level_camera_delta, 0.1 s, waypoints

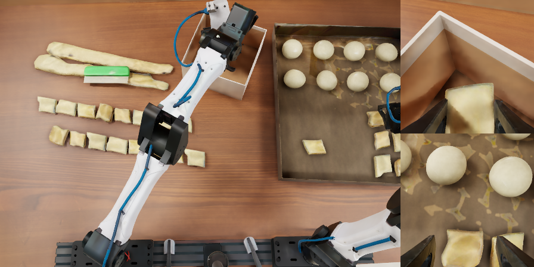R 498 833 324, -9 77 63, 99 0 15, 52. L 41 855 562, -14 71 68, 98 0 21, 36. Camera 919, -1 96 29, 100 1 0

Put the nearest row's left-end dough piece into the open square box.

R500500500501500500501 L493527494494500503498
